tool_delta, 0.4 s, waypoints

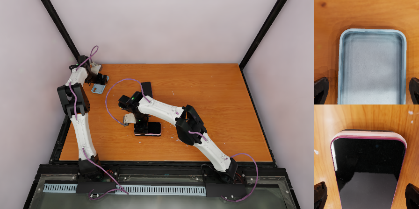R -87 804 355, 4 100 -2, 2 2 100, 82. L -402 833 701, 9 90 43, 99 -2 -17, 88. Camera 857, -1 85 52, 100 2 0

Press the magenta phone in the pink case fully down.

R484498499500500500460 L510505493500505503501
